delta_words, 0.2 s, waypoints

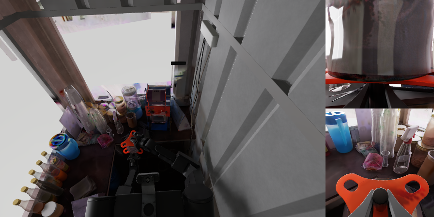R -253 962 559, -84 30 46, 47 -1 88, 17. L -269 1138 578, -2 -51 86, 99 8 7, 18. Camera 1188, -2 75 67, 100 3 0

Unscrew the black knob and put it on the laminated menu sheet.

R right 3 away 6 tipaway 1 ccw 9 tipright 1 close 17 L left 1 down 1 tipaway 0 close 18
